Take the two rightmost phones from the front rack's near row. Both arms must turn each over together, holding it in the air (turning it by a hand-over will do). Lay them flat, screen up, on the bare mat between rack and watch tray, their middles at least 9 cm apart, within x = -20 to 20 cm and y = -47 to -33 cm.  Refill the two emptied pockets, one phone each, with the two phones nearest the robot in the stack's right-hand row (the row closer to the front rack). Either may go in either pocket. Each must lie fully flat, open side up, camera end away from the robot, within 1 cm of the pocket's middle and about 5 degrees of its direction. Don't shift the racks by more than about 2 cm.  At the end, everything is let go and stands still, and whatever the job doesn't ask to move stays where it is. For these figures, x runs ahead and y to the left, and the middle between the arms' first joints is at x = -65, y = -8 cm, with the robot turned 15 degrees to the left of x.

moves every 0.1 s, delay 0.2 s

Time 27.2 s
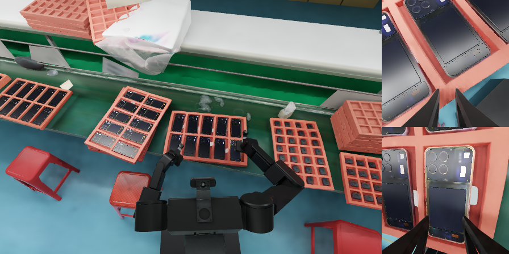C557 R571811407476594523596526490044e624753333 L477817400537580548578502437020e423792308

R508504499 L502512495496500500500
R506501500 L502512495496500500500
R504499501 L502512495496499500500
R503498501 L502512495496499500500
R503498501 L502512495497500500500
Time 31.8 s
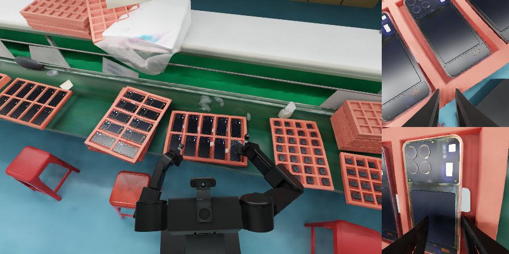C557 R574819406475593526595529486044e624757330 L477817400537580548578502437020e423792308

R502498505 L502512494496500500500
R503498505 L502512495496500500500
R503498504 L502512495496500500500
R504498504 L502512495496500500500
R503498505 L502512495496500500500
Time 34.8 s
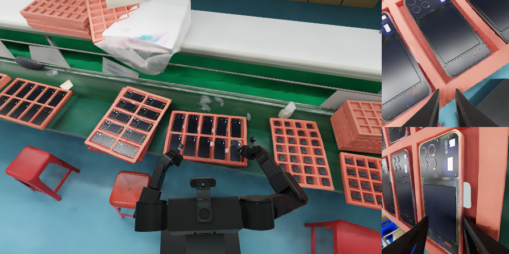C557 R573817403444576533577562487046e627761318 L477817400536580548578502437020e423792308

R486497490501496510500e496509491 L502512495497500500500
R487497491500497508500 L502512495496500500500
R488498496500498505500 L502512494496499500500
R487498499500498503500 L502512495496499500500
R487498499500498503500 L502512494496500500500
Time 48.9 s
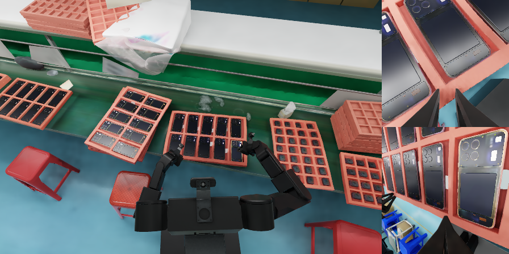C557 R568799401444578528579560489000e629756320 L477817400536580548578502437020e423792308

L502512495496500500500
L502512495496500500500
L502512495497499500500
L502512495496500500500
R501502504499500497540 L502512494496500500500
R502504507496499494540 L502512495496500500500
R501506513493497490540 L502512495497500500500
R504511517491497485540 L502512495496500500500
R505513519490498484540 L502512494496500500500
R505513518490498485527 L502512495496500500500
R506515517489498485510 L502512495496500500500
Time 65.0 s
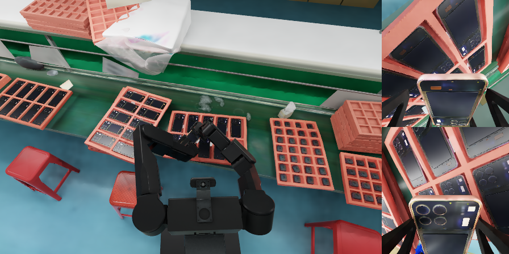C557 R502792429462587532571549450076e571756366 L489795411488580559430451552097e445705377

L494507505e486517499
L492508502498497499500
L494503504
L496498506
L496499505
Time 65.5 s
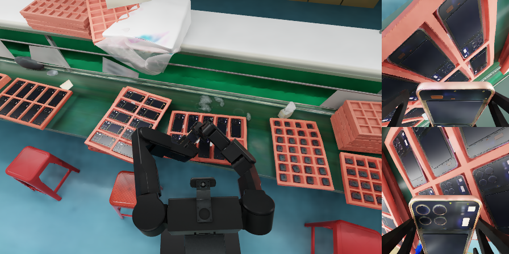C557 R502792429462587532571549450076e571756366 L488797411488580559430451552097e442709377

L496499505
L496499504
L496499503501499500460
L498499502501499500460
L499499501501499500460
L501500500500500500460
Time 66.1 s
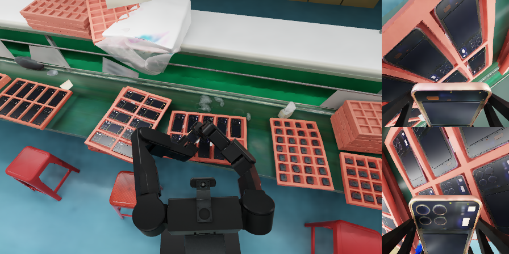C557 R502792429462587532571549450076e571756366 L487797412487579560430450551076e442709377

L501500500500500500460
L501500500500500500460
hold
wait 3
R500500500500500500523
R500500500500500500523
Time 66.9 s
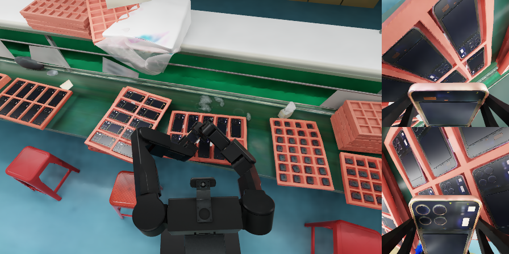C557 R502792429462587532571549450076e571756366 L487797413487579560430450551076e442709377

R500500500500500500521
R500500500500500500505
hold
hold
hold
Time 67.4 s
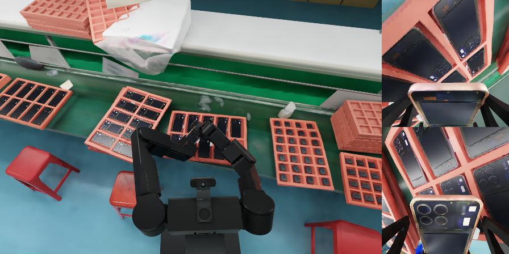C557 R502792429462587532571550450097e572756366 L487797413487579560430450551076e442709377

R505493499
R510485497
R524475497
R536468499
R535474502
R523485501
R511492497
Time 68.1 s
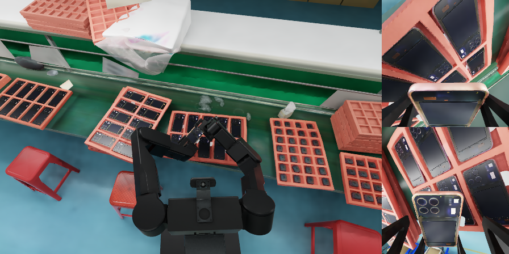C557 R512785428463587531571549449097e579753366 L487797412487579560430450551076e442709377

R508493497
R510494499
R511495500
R508494499
R508494499
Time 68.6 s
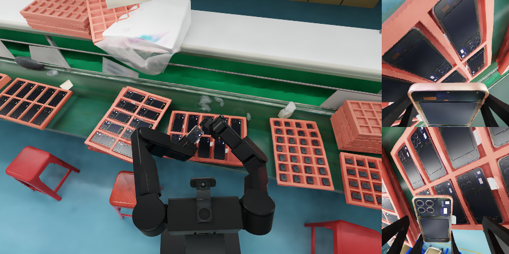C557 R518782428462587532571549449097e586751366 L487797412487579560430450551076e442709377

R509494499
R506496499
R503497499
R500498499
R500498499
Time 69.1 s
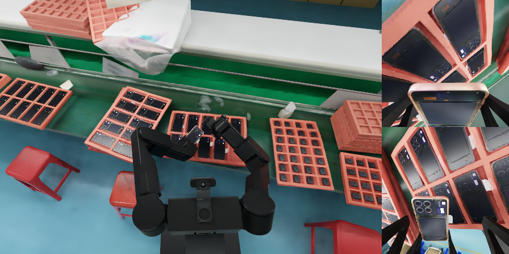C557 R521780428462587532571549449097e588750365 L487797413487579560430450551076e442709377

R500498500
R500498500
R501498500
hold
hold
hold
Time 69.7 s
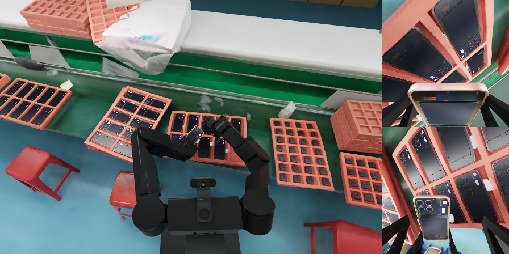C557 R521779428462587532571550450097e588749365 L487797413487579560430450551076e442709377

R501500498500500501500 L500499501499497497490
R502500497501499503500 L499498501499494494490
R504501494502498505500 L497495504498489490490
R506502491503498507500 L492495505496485488490
R507505489503498508500 L493493507497484487490e472518493
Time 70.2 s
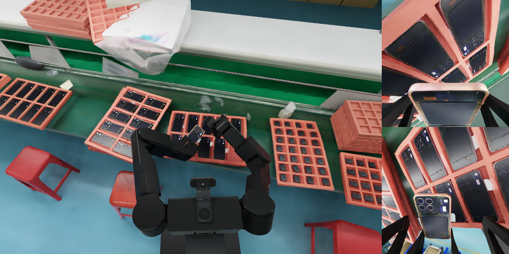C557 R521778428460585533570552452097e590750364 L489796412490580558425455548076e440711377

R506505488502498508500 L496493508497484487490e475519493
R505502490503498508500 L496494507497484486490
R505501491503498508500 L495493507496484487490
R506502489503498508500 L494492508497485487490
R507503490503498508500 L495493507497485487490
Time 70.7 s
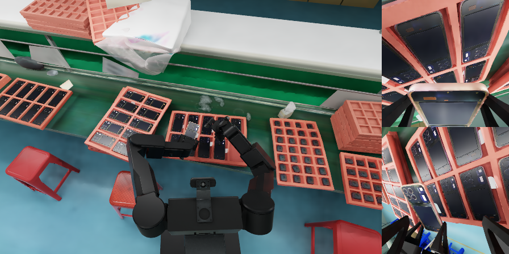C557 R523778424447577536565564458097e597756357 L488793414495586551407477528076e430719374

R507503489502498508500 L495494506496484486490
R507503490502498507500 L495494506496484486490
R507502491503498507500 L495493507497484487490
R507502491503498507500 L495493507497484487490
R507503490503499508500 L496493506496485486490
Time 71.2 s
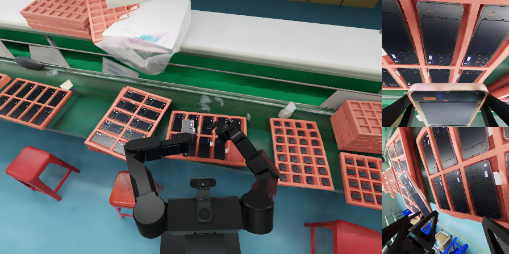C557 R526778419434566537557575467097e603762347 L487789417504589545400504500076e423728369

R507503490503499508500 L495493506496485486490
R508504490502498507500 L494493507496484487490
R508503490502498507500 L495494506496484487490
R509502491503499507500 L498494506497485487490
R508503490502498508500 L501493504496486486490
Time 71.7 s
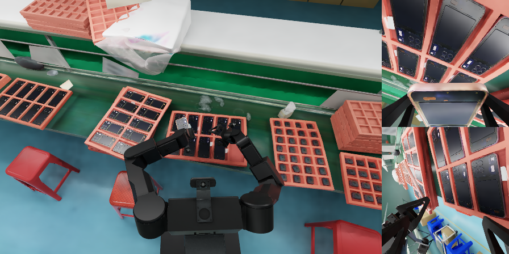C557 R528777415425555537549583473097e607767339 L486786419512590542406524475076e420738365

R507504490502498507500 L505493504496487485490
R509504492503499507500 L509492504497487485490
R509504491502499507500 L508493503495487486490
R509505491501499507500 L508493503494487486490e513520494
R509504492502499507500 L507492505494486486490
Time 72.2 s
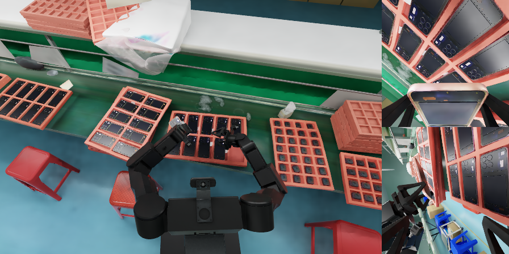C557 R531777410416541536537591481097e611771330 L483783422522589541426542447076e421750360

R509505493502499507500e497514480 L506492505493486486490
R509506492502499507500e495515480 L495490512494485490490
R509507494502500508500 L496489514492485489490
R505507492501499509500 L497490513492485490490
R505507493500499509500 L504490510490486489490
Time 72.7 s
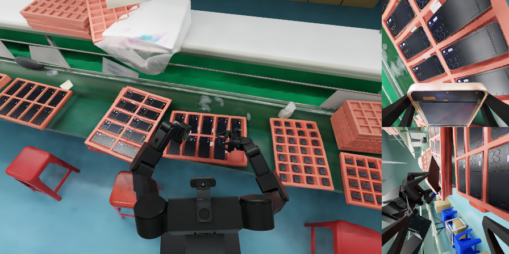C557 R534775406410528534526596490097e612775322 L485782422532588535452547426076e423755358

R505507493501499508500 L507492508488487489490e512502504
R505507494501499508500e487516485 L507497507487488490490e508497505
R504507494501499508500e483518485 L504499507486489491490
R501507496501500509500 L504496508486490492490
R497507496501499508500 L504494509487491493490
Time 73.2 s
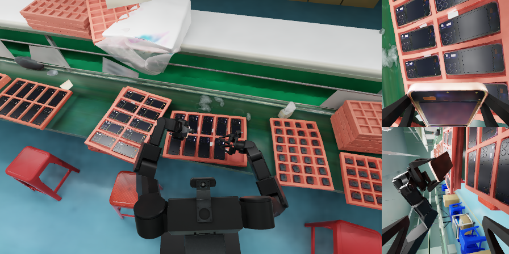C557 R537775402406516530515599496097e611778316 L487780424542587526477538410076e425756359

R494507497501499508500 L503494507486491494490e492473512
R492507499500500506500 L502496506485491494490e492472512
R493508500498500504500e481514496 L496498508486492497490
R494507501498500503500e482512497 L494498509485491495490
R493505503499502504500 L498498507484492494490
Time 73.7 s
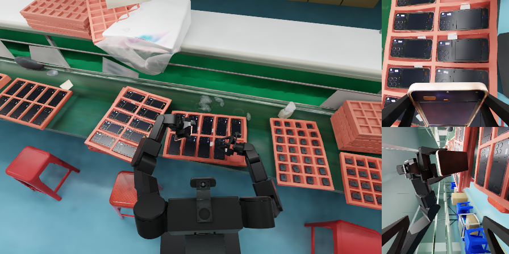C557 R534775400404505526505600501097e605783314 L492779425555583508497512401076e425748363

R493506501 L502497507485492494490
R494507501 L502496508485491494490
R493507502 L507495506485492493490e506481511
R491507501499500502500 L510495506485493493490e509480512
R491507502e486508500 L505496506486494496490
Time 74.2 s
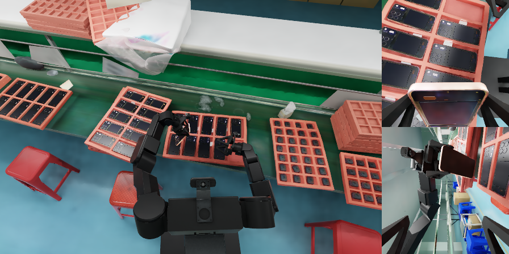C557 R532775400404502527502600501097e601786314 L491779427566575495511484402076e425745365

R491507502 L505496507485492494490
R491505503 L509496505485493493490
R494504503 L511497504485493493490e513491508
R492505503 L511498504484493492490e512491507
R490505503 L505501504485494496490
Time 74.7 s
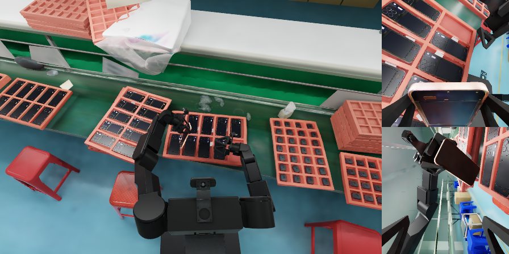C557 R529776401403501526501600501097e598787314 L494778428578561485519454413076e429741368

R491504504 L508494508485492493490
R490504504 L510493505486493492490
R489505503 L511496503485492491490
R488505502 L510499502484492491490
R489506502 L510501500484493491490e506508498
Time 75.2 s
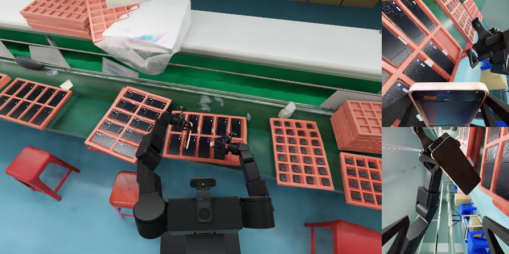C557 R527775402404500527501600501097e596788315 L496777431587545482523430432076e433741369

R489505503 L512499501484494491490
R488505503 L511500500484495493490
R488504503 L512500501484493492490
R488505502 L511500500485493491490
R489505503 L511496499485494490490e501521490
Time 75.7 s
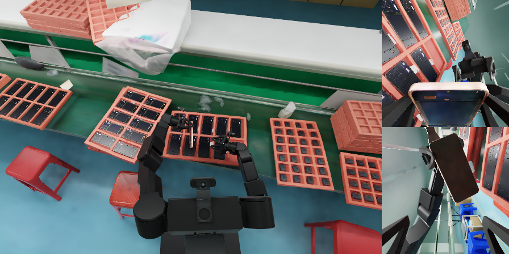C557 R524775403404500527501600501097e594788316 L498778433596525486518409463076e434746367

R491505502 L508493500492497494490e501516492
R493505501 L509490499500500495490
R494506501 L511490498502502498490
R494506501 L510492498502502499490
R494506501 L509492498502502499490
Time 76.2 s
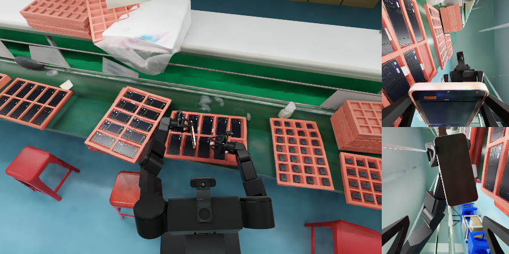C557 R522775403404500527501600501097e593788317 L498778433599514491512403478076e434752364

R494505501 L508493498
R496503500 L507495498
R499502500 L505497499
L502499500
hold
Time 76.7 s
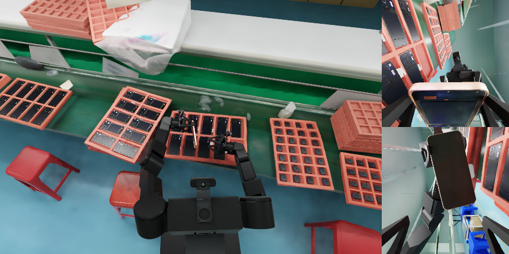C557 R521776403404500527500600500097e592789317 L500777433598514489511403477076e434752364

hold
R497500501 L502499502494497497490
R494500501 L504499503487494494490
R492500501 L505498502484492491490
R493499502 L505502500484492491490e501524485
R496499502 L501502498491496494490e502519489
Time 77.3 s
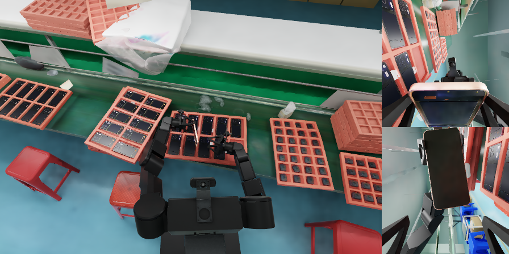C557 R520777403404501527501600500097e592789318 L502776435600508494507401489076e434753364

L500497499498499495490
L501496500
L500496501
L499497502
L498497503
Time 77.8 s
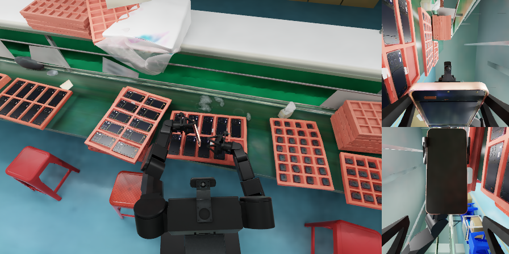C557 R518777404404501527501600500097e591789318 L503777434600502498502400500076e435759360

L498498502
L499498502
L499498502
L499498502
hold
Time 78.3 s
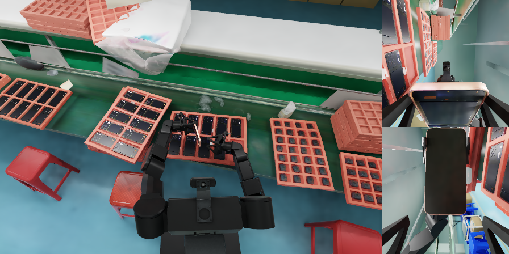C557 R518777404404501527501600500097e591789318 L503777434600500498500400500076e435759360

hold
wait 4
R497500501
R494500503
R488499506
R484499508
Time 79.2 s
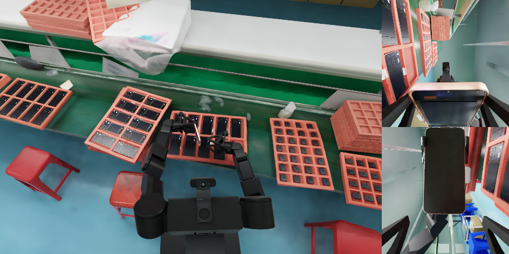C557 R518777404404501527501600500097e590789319 L503776434600500498500400500076e435759360

R483499508
R484500507
R491501505
R492501503
R493501503
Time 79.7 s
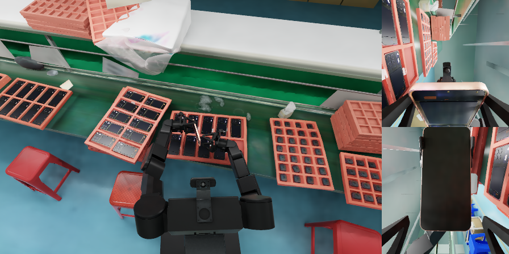C557 R510776407404500527500600500097e585789323 L503776434600500498500400500076e435759360

R494500502
R494500501
R495501502
R494501502
R493500502
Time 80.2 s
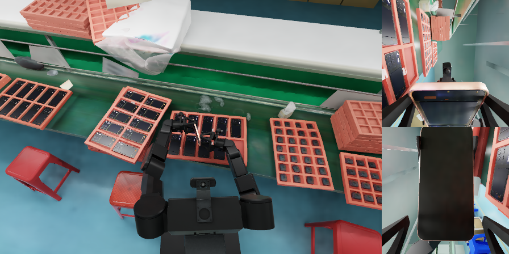C557 R507776409404501527501600500097e583789325 L503776434600500498500400500076e435759360

R494500502
R496500501
hold
hold
hold
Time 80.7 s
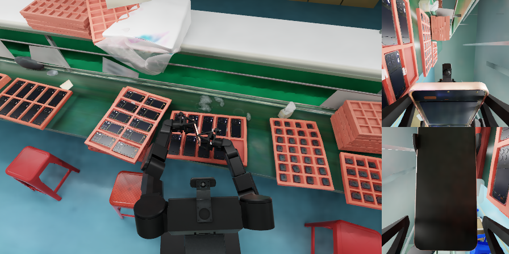C557 R504776409404500527500600500097e581789326 L503776434600500498500400500076e435759360

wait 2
R501500500500500500460
R501501500500500500460
R501501500500500500460
R501501500499500500460
R501501500499500500460
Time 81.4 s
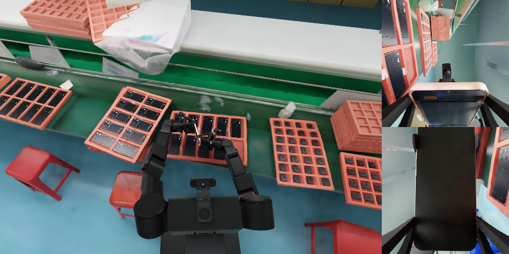C557 R504776409404501527500600500076e581789326 L503776434600500498500400500076e435759360

R501500500500500500460
hold
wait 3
L500500500500500500522
L500500500500500500522
L500501500500500500520
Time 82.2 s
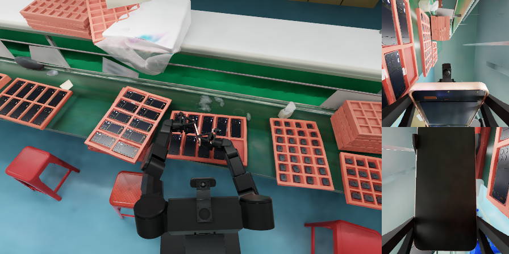C557 R504776409404501527501600500076e581789326 L503776434600500498500400500077e435759361

R500498499
R499497499 L500502499
R499497499 L500502499
R500498499 L500502499
R500498499 L492502499
R499498499 L484502500
R510498497 L470503501500499501500
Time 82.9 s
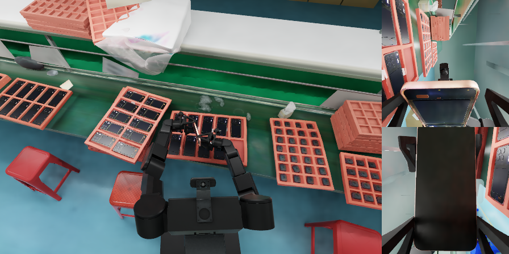C557 R505777410404501527501600499076e582789326 L503776434600500498500400499096e435759360

R521500495500500499490 L459505502501498503500
R520501496 L460505503500497503500e482504492
R530505502500503494490 L473506499502498505500e485507490
R535506504500503490490 L487507494505499506500
R541505506501503488490 L491513488506501508500
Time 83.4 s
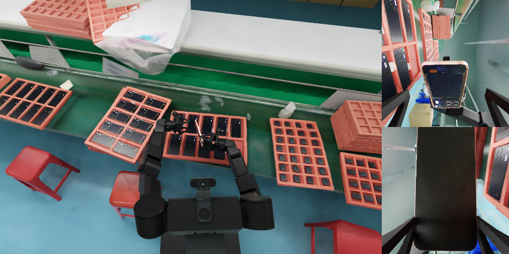C557 R509777408404503527503600499076e586788325 L491775435600502498502400498096e430758359

R543506508501504487490 L488515487506500509500
R540504511501504486490 L488515488506500510500
R535501511502503487490 L493513486505501509500
R536501511502503487490 L495512487505501509500
R536504510501503486490 L494513486507502510500e479498491
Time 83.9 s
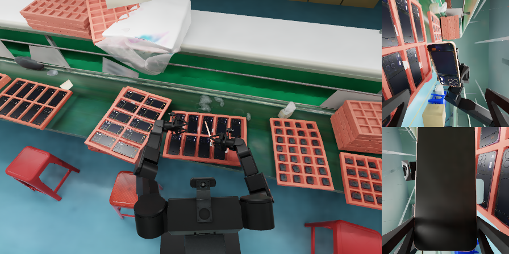C557 R528782411408525531526597499076e599783324 L489777431599514500514402487096e424760355

R534505509501503487490 L492513487506501510500e479495492
R534505510501503487490e516487503 L491513486505501510500
R535508510500503485490e515486503 L493511486506501509500
R534507510500503487490 L495514485505502509500
R538506511500504486490 L494515485505502510460
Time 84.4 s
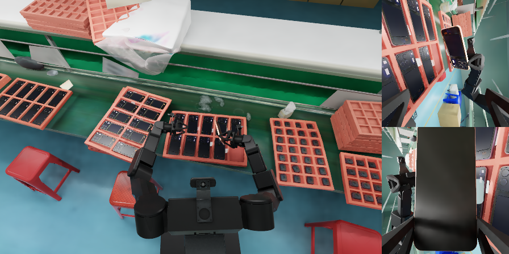C557 R543785415418544536547588500076e608776325 L487780428596527502527407477096e417759352

R539509511500504485490 L493514486506501510460e481495492
R536509510500503487490 L493512486505501509460e481494492
R537509510499503487490 L492513485505502510460
R540510510499504485490 L494510486507501509473
R538508510500504487490 L495512485505502508488
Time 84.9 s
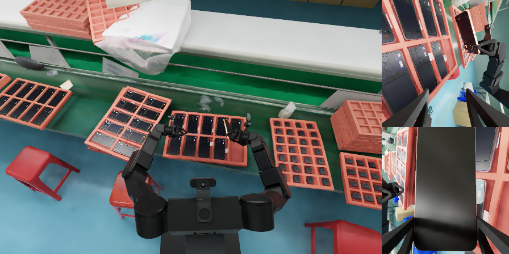C557 R558788419430559540565576499076e615769327 L486784424592539505538413470039e412758350

R539508510500504487490 L493515483504502509500
R540509510499504485490 L493515485506501510500
R537508509499504487490 L493512484505501509500
R540507510500504487490e507489503 L494513484505501509500
R541509510500504485490 L494514484506502510500
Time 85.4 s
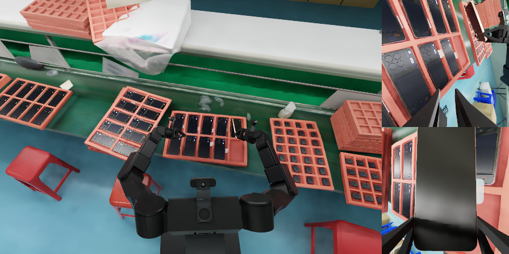C557 R574792423448574543581559497076e620763328 L485786421586550509549422461019e408757347

R538508509499505488490 L494513484504502508500
R540507508500505487490 L494513485505501509500
R543507510500505485490 L493514485506501510500
R540507508499504487490 L494512483505502508500
R541507509500505487490 L494513483505502508500
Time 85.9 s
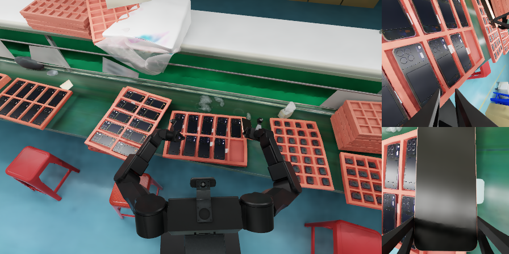C557 R589796427468583546592539494076e623758330 L483789418579560515559434453019e404757344

R544508509500505485490 L493513483505501510500
R541508507499505487490 L494512484504501509500
R541509507500505487490 L495511484505502508500
R543511507500505486490 L494513484505502509500
R541513506499505487490 L494513483504502508500
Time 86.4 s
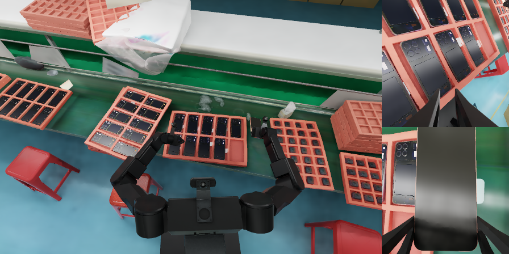C557 R605800432490587549598517490076e625753332 L482792414570568521567447447019e401756341

R532522504499504491490 L494513483505501509500
R523531502499503494490 L493514483507501510500
R516530499498503496490 L495512482505502508500
R506535499498502499490 L495512482504502508500
R501538499 L494512483506502510500
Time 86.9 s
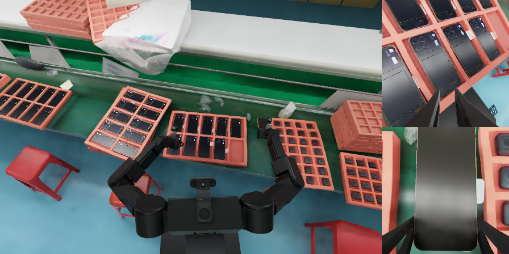C557 R619808434507586550599501486076e624752334 L480795410560574529573463442019e398756339

R501535497 L495511483504502508500
R504524495497502499490e491510502 L495512481504501508500e495506489
R506515496e494507500 L493513483507501511500e495506488
R503511498 L495514478507502510500
R503511499 L493513479508502511500
